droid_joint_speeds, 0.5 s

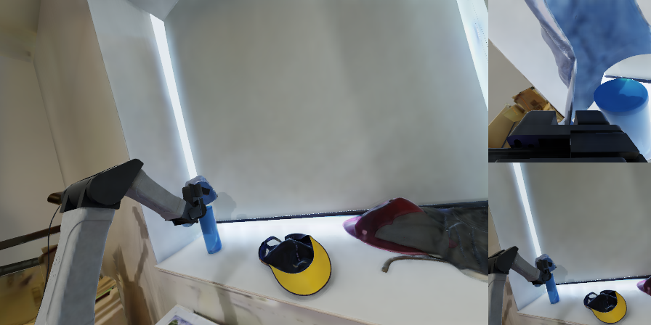R joints 18 113 68 37 -53 26, 418 296 192, 30 95 -8, 79 -30 -53, 5. Camera 38 -399 354, 80 60 2, 58 -77 -26

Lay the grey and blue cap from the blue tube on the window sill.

[0.27, -0.19, 0.20, -0.99, 0.51, -0.66, 1.00]
